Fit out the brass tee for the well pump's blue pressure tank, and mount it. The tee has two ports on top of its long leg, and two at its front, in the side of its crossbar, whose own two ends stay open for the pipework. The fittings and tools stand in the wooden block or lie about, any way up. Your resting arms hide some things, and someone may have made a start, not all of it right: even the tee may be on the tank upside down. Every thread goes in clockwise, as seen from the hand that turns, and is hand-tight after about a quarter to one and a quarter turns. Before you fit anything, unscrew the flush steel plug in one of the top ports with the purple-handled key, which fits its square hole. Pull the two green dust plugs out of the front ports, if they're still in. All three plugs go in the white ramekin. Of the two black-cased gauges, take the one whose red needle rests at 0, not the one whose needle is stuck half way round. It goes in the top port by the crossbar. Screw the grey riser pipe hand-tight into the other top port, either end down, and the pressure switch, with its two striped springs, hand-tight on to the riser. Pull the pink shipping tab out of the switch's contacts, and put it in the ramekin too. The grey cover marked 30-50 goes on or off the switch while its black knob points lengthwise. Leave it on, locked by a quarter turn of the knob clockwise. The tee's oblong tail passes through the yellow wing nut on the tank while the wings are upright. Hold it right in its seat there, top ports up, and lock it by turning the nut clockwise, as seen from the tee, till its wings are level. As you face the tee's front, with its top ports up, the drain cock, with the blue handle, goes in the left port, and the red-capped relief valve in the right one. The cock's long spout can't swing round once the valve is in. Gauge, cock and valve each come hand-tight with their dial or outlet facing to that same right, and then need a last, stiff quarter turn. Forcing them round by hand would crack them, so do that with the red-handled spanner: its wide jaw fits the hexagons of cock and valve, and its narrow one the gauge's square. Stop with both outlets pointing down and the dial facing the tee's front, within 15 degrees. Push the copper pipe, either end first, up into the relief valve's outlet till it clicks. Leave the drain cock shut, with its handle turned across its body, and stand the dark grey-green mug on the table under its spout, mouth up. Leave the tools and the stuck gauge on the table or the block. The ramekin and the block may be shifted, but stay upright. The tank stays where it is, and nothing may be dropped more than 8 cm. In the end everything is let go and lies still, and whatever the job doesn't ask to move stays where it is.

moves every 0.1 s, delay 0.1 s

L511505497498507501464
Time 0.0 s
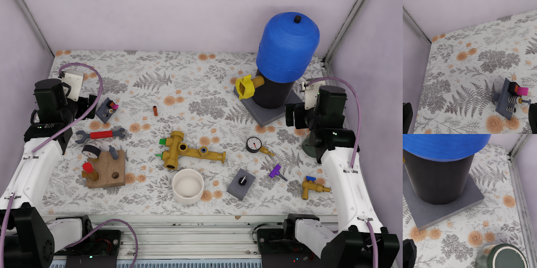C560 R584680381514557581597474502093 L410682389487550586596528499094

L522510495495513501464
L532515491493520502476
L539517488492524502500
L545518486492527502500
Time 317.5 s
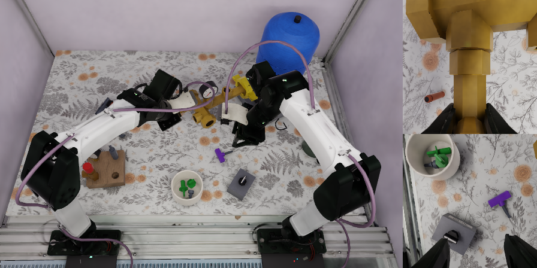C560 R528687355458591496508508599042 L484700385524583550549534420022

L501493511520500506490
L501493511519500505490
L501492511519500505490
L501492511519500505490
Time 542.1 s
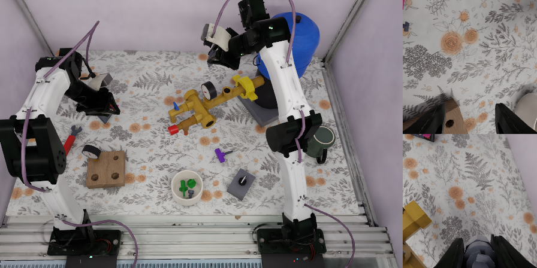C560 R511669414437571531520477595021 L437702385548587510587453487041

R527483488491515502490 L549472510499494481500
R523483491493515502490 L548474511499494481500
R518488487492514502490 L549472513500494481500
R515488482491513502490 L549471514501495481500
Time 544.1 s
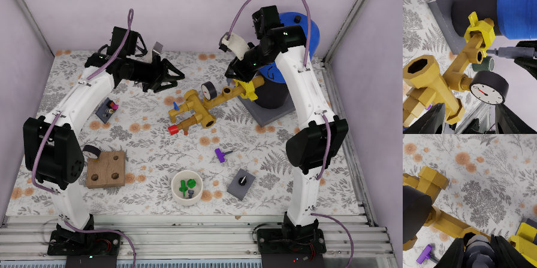C560 R525672403450581531550498587021 L488675397584549522551414495041

R496502499 L517493499499501493500
R496505500 L517493499500502493500
R497505500 L516494499500502494500
R498505500 L513497498499502495500
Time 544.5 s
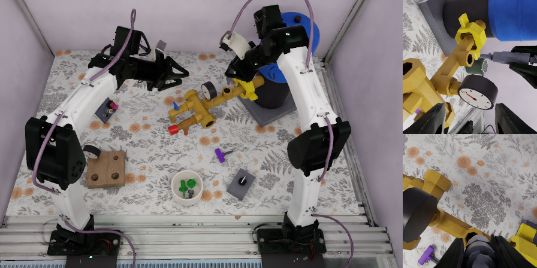C560 R524670402448580532550498587021 L492673398586546522548412495041

R499505501 L511499497499502496500
R499505501 L508500497499502497500
R500504501 L507500497499502497500
R500504501 L507501497499502497500
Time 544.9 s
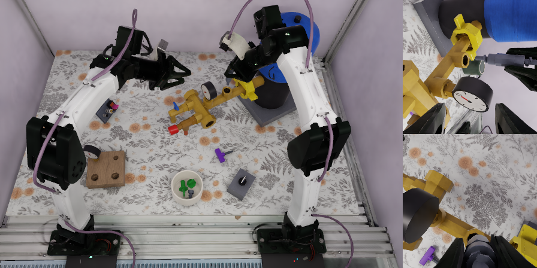C560 R524670402448579531549499587021 L493672398587545522547412496041

R500504501 L507500497499502497500
R500504501 L506501497499502498500
R500504501 L504504497
R500504501 L502505498
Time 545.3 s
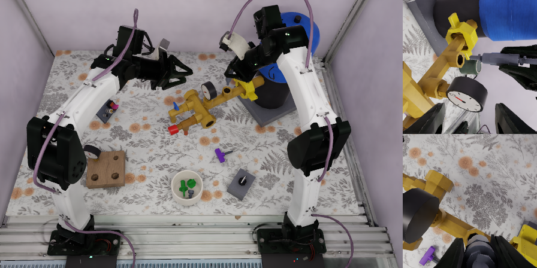C560 R524671402448579531549499587021 L494671398588543521545411495041

R500503501 L500505499
L500503500
L500500500
hold
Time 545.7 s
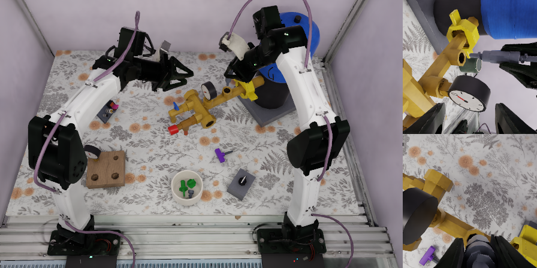C560 R524671403448580530549499587021 L495672397588543520544411496041

hold
R501501499500499498490
R501503498500498496490
R500505499501498496490
R500505499501498495490
R502506499502499496490
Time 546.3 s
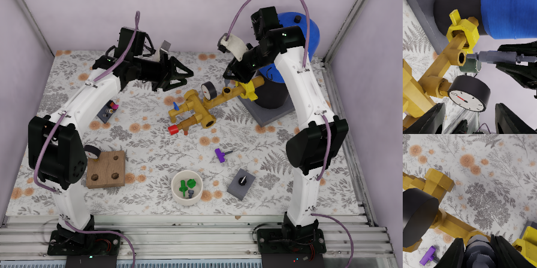C560 R523673402448580529548500588021 L495672397588543520544411496041

R504508500502499496490
R505508500502500496490
R505501500503500497490
R505497501505500497490
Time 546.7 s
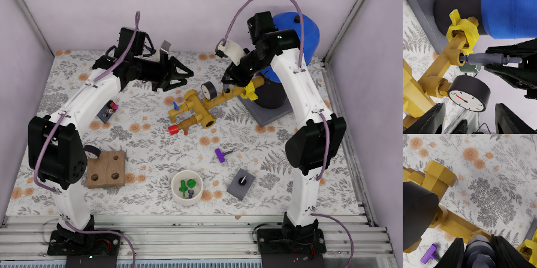C560 R522678402449582526547502588021 L495672397588543520544411496041

R505496500505500498490
R505496498504500498490
R505497498504500498490
R504497497503499498490
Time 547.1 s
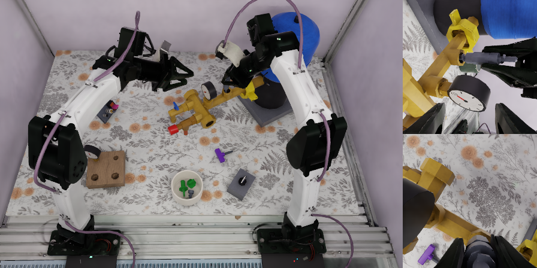C560 R523679402450582527548501588021 L495672397588543520544411496041

R504498497502499498490
R504494498503499498490
R504492499504500498490
R504492499504500498490
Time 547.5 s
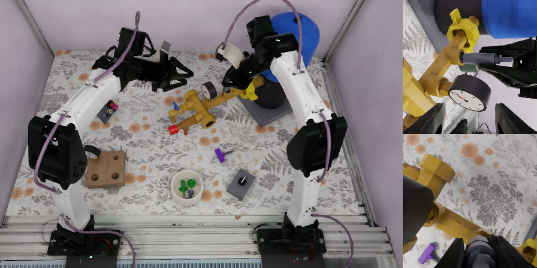C560 R523680401450583526548501588021 L495672397588543520545411496041

R504492499504500498490
R503491499504500499490
R503490498503500499490
R503490498503500499490
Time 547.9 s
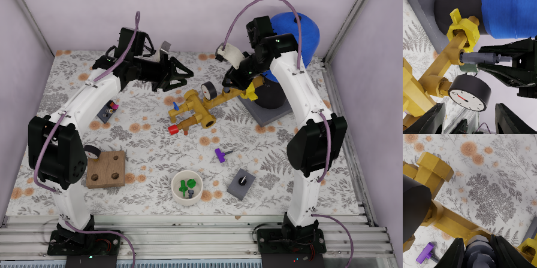C560 R523681402451583526547500588021 L495672397588543520545411496041

R502492499
R501495499
hold
hold
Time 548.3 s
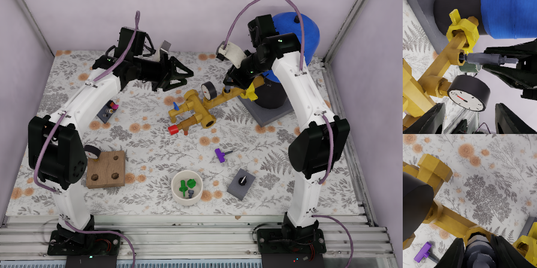C560 R524678401451583529547497588021 L495672397588543520545411496041

hold
hold
hold
hold
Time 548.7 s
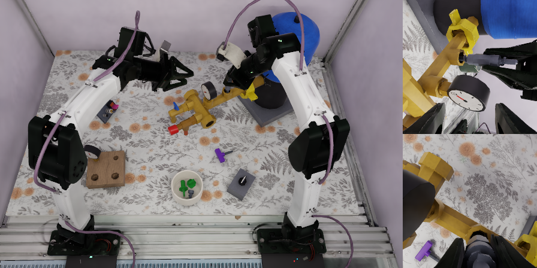C560 R524678401452583528547498588021 L495672397588543520545411496041

hold
R500502501
R500503501
R500503501
R500503502
R500503503501499501490
R500505503
R500506504
R500507503
